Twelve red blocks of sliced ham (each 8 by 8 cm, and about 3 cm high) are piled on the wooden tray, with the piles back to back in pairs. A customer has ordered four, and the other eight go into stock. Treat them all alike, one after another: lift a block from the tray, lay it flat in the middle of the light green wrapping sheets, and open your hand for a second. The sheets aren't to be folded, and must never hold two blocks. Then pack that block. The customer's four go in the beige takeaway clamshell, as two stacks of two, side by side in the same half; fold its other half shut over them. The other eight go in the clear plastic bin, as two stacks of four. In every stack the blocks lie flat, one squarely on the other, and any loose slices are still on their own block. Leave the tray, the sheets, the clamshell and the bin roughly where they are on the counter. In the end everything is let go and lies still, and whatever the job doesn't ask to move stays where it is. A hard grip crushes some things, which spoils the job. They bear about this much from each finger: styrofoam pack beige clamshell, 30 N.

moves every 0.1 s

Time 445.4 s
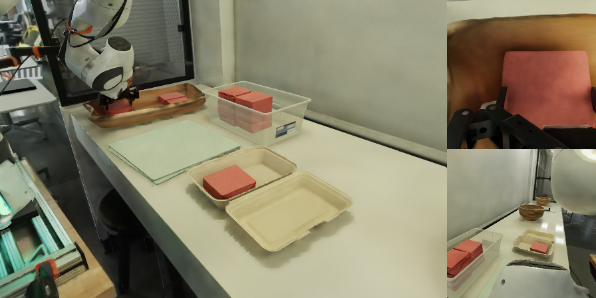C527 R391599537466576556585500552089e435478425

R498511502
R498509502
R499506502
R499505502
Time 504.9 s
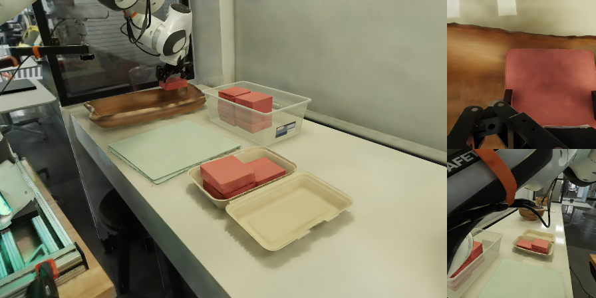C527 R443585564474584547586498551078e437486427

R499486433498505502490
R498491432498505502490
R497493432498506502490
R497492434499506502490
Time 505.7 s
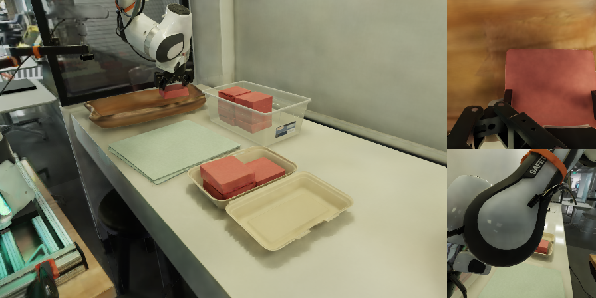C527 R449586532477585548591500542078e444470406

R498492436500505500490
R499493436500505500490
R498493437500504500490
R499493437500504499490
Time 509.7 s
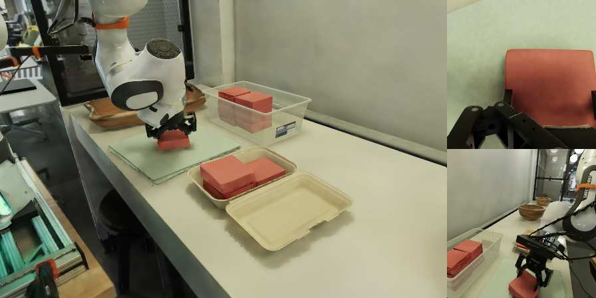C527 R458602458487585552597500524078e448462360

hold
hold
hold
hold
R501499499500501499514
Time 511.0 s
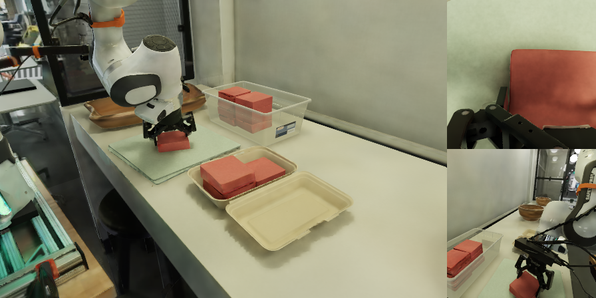C527 R457604457490591541597500525089e442456373

R504495499470502493500
R505492500471502493500
R505491500472503493500
R505492499477503495500
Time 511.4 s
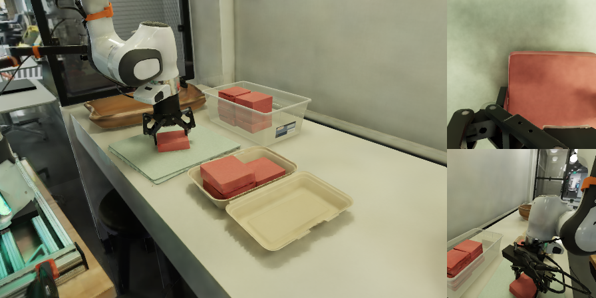C527 R457604458497599514597499525089e426447396

R504495498481503496500
R503499495487503498500
R504502493491502500500
R503503493494502501500
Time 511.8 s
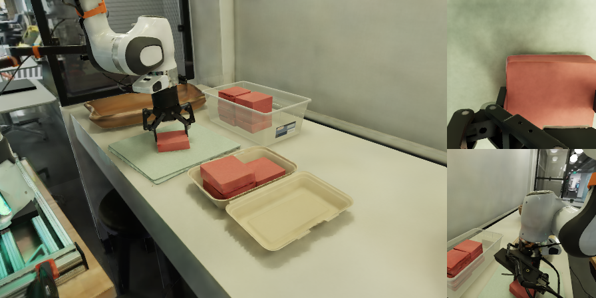C527 R458603458501600504597498525089e419445402

R502503494495502501500
R500503496496502501500
R499503497496501502500
R499503499497501501460
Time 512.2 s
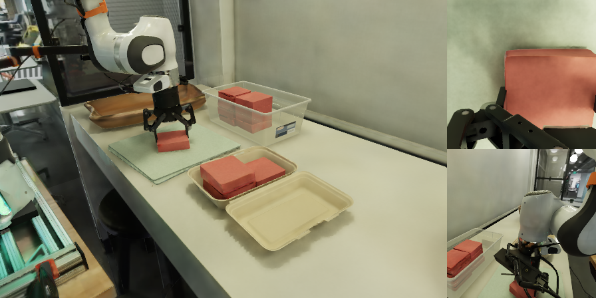C527 R458603457500600501597499524087e419445402

R500503500498501501460
R500503500499500501460
R499503500500500500460
R499504500500500500460
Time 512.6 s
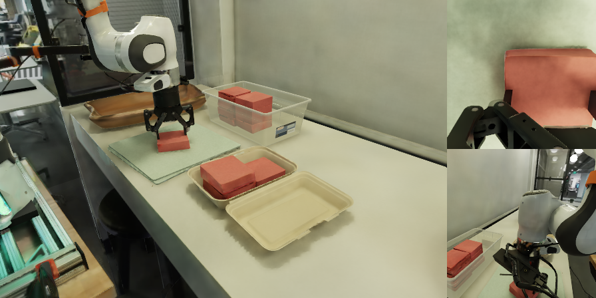C527 R458603457500600500597500523078e419445403

R499504500500500500460
R501493499
R502482498501498501490
R510472492501493501490
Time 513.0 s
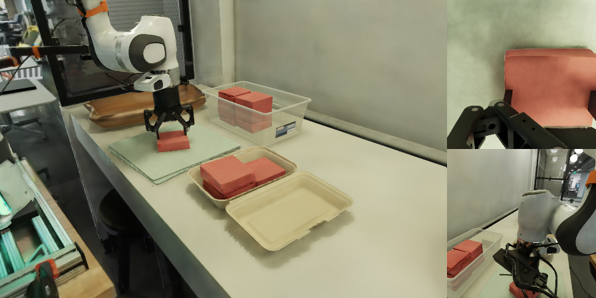C527 R458602457500600499597500524078e419444402

R517462487501487500490
R524460481501481500490
R527463478501477500490
R526470477502475500490
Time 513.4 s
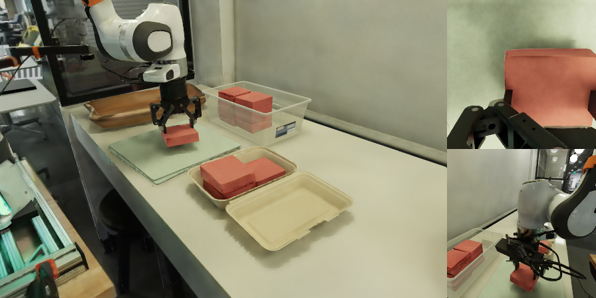C527 R466595452500600498591500541078e418442396

R525477477502474501490
R524482477502473501490
R525484478501472501490
R526485479502472501490
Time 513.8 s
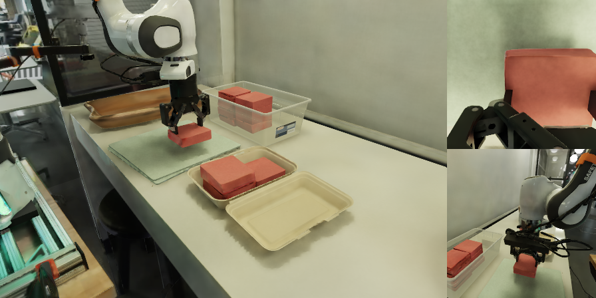C527 R474593444500600498578501563078e419441391

R526485480502472500490
R527486480502472500490
R527487479501472500490
R527487480501472501490
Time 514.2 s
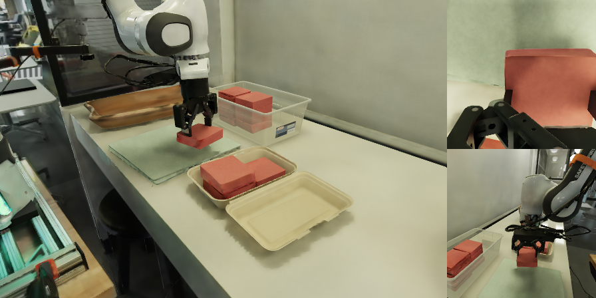C527 R481591439500600499561501579078e421441388

R528488480501471501490
R529489480501471500490
R529491480501471500490
R529492480501471500490
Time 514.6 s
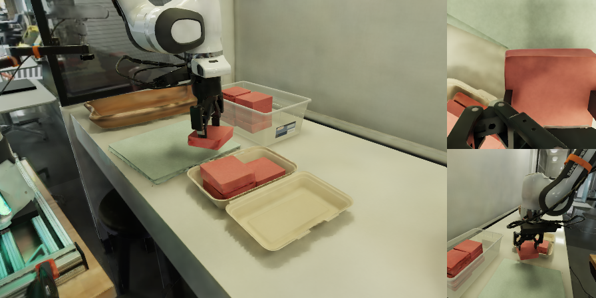C527 R490589431500600499535501594078e423441384

R529492480501471500490
R530492481501471500490
R531491481501471500490
R531491481501471500490
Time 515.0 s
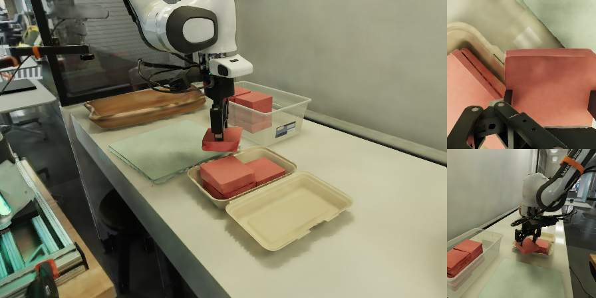C527 R498589424500600499508501600078e426442381

R531491481501471500490
R531491480501471500490
R531491480501471500490
R532491480501471500490
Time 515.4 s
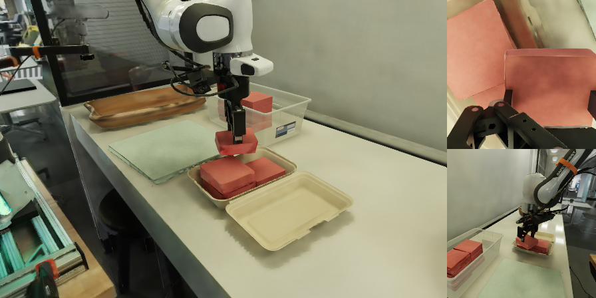C527 R506588418500600499481501598078e429444377

R530491482501472500490
R524492488502478500490
R521493491502481500490
R518493492502484500490
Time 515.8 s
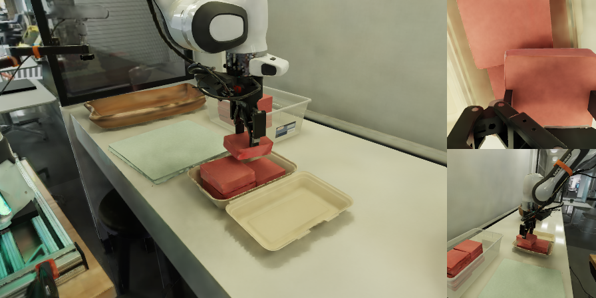C527 R512587413499600499462501593078e432446374

R517492493501485500490
R515492493501487500490
R513491495501490499490
R512492496501491499490
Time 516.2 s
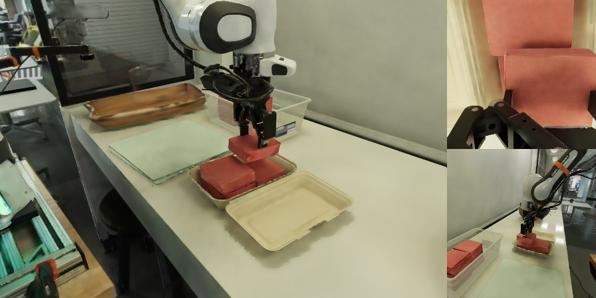C527 R516587410499600499453501588078e434447372

R511493496501492499490
R511493495501492500490
R512493495502493500490
R510493496502494499490
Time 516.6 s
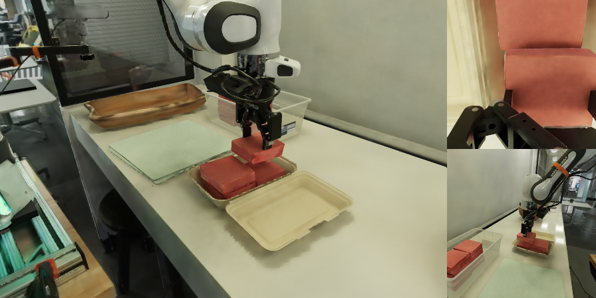C527 R518588409499600499449501586078e435448372

R508492498502495499490
R505492500501496499490
R504491501501496499490
R504491501501497499490
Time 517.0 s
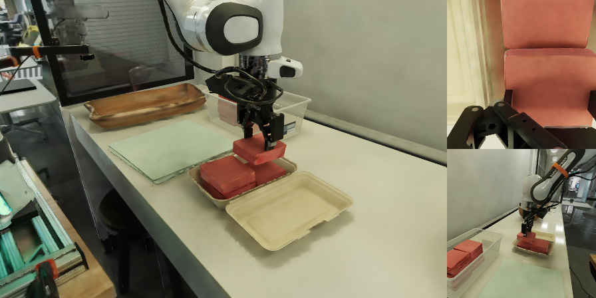C527 R518588408499600499448500585078e436449371

R504491501501497499490
R504492500
R502494499
R500496498
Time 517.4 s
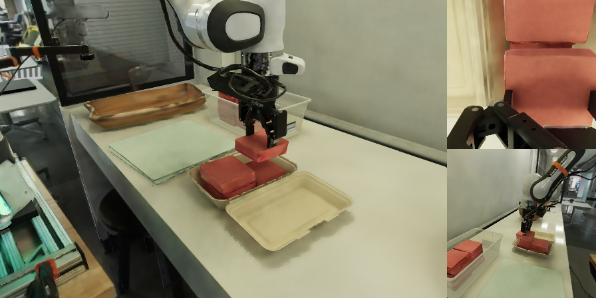C527 R520587409500600500446500584078e435449370

R499497499
R498498499
R498498499
R498498499
R498498499
R498499499
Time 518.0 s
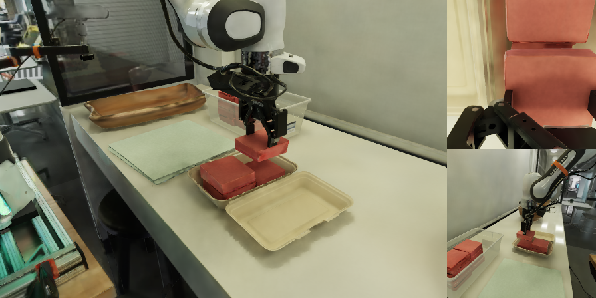C527 R520586409500600500446500584078e435448370

R498500500
R498500500
R498501500
R498500500
hold
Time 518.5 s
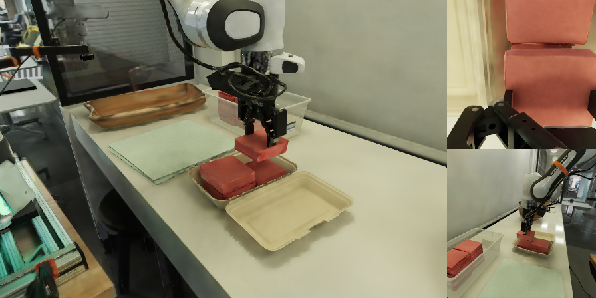C527 R520586408500600500446500584078e435448370

hold
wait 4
R501509501
R502516501
R503519501
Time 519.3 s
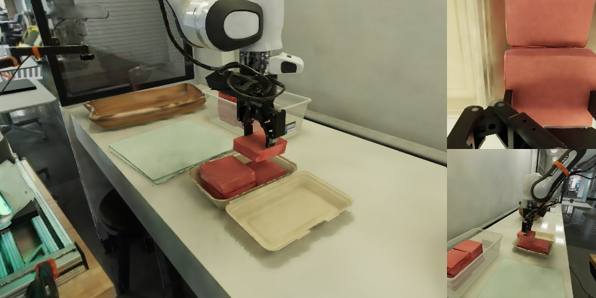C527 R519586408499600499445500584078e435448370

R504522502
R505523503
R506522503
R506521504
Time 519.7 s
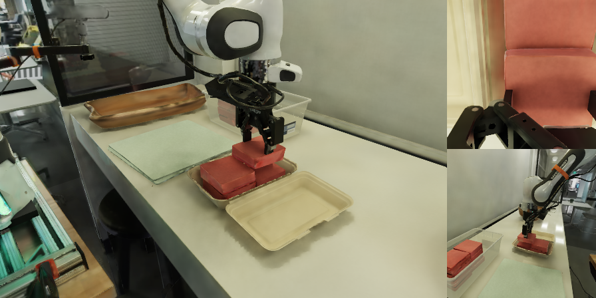C527 R518591408499600499445500584078e437450370

R507518504
R507517504
R507517503
R506516503
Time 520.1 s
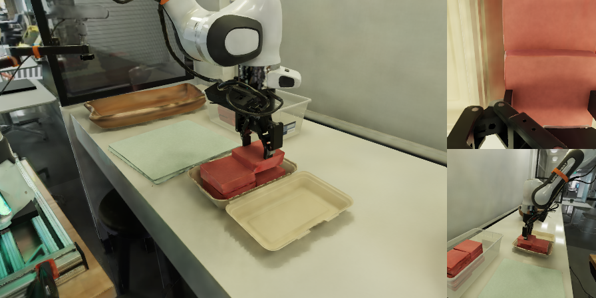C527 R518593408499600499445500584078e438451370

R507514503
R507512504
R507510504
R507509504
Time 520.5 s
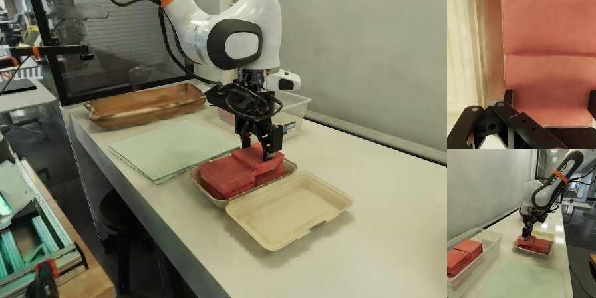C527 R517594408499600499445500584078e439452370

R507508503
R507508503
R506508503
R506506503
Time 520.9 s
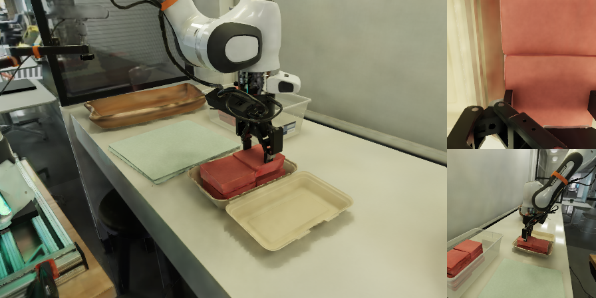C527 R518596408500600500446500584078e440452370

R505503502
R504501501
R502499500
hold
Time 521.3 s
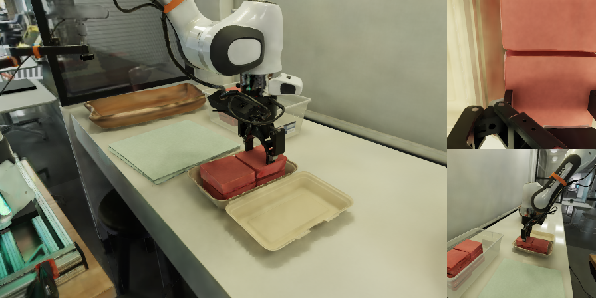C527 R519597409500600500446500584078e441454370

hold
hold
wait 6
R499499499500500500514
R499499499500500500511
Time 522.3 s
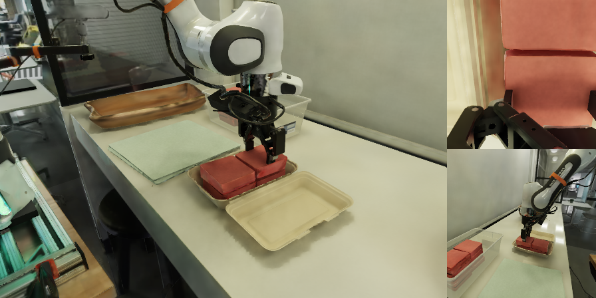C527 R520597409500600500446500584080e441454370

R499499499500500500511
R499499499500500500505
hold
R498499499
R497489499
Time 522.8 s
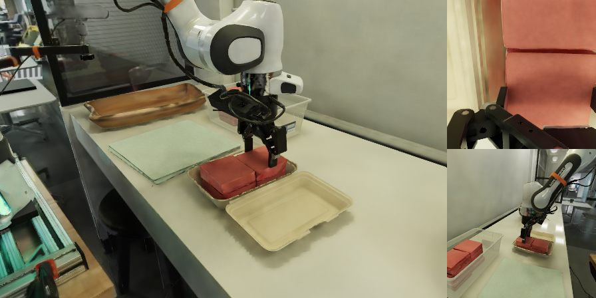C527 R520596409500600500446500584089e440453370

R497479498
R494471492502506502500
R491466486504512504500
R488470481506518506460
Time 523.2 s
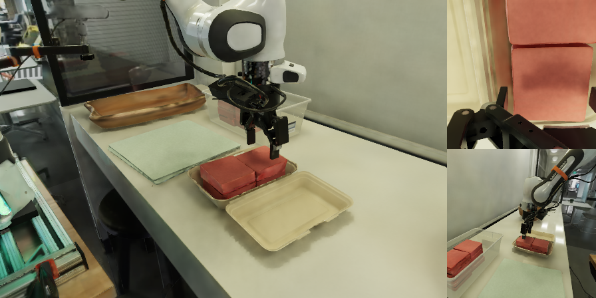C527 R521589406500600501452499588087e437450369

R487476478508522506460
R486485480509524506460
R486491483509525507460
R486495485509525507460
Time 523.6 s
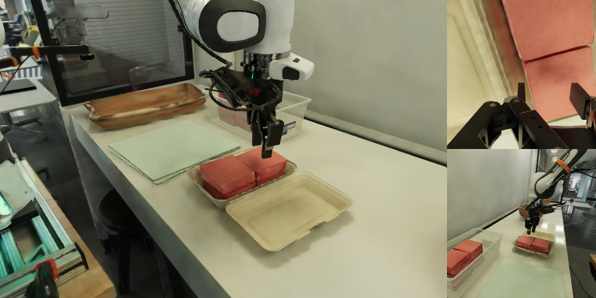C527 R519584399497600509474491596049e433446365

R487496487509525507460
R488496488510525507460
R488497488510526506467
R489497487510526506478
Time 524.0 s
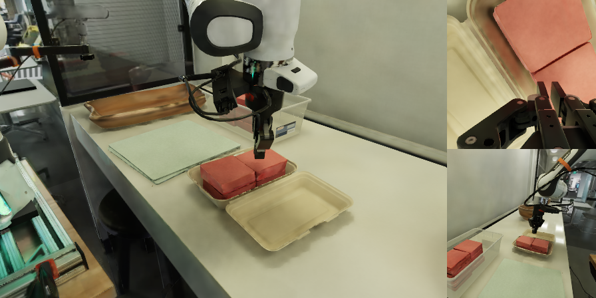C527 R518584395495598517496483598012e431446362

R489498487509526506488
R491498487509526506500
R492499488509526505500
R492499488510526505500
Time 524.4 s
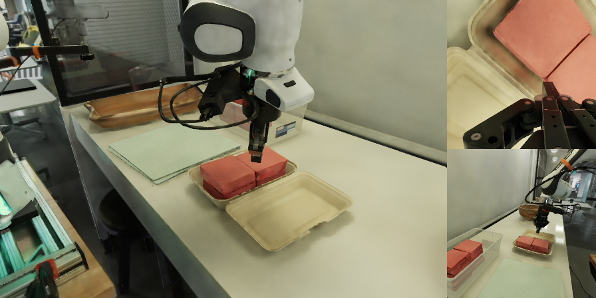C527 R515584389495596527525475594000e429445359

R493499488510526505500
R494498487509526504500
R495498487509526504500
R495499487509526504500
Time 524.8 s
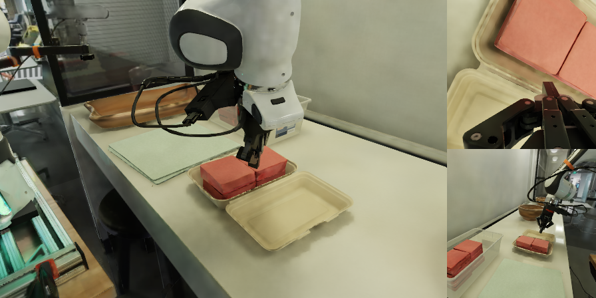C527 R514584384497593536549470582000e427444355

R495499487509527503500
R495499487508527503500
R495499486508527504500
R495499486508527504500
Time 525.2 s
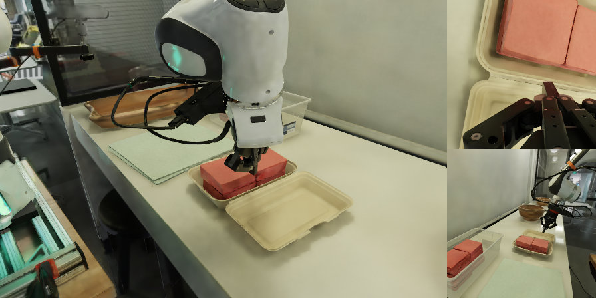C527 R512584379503590543570467564000e426444353

R496498486508527504500
R496498485508527504500
R496499485508527504500
R496499485508527504500
